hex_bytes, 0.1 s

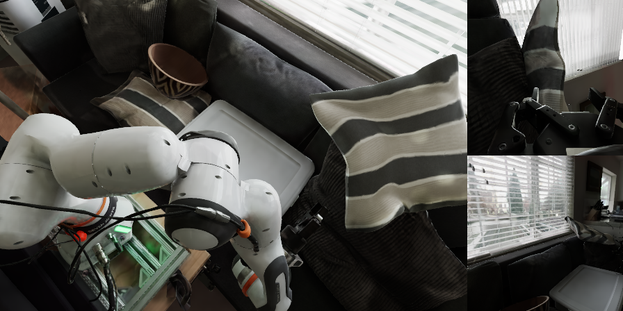R 273 746 210, 66 -40 63, -16 -90 -40, 87. Camera 1119, 0 89 45, 100 0 0

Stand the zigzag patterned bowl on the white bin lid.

8AF83080387383D7FD010
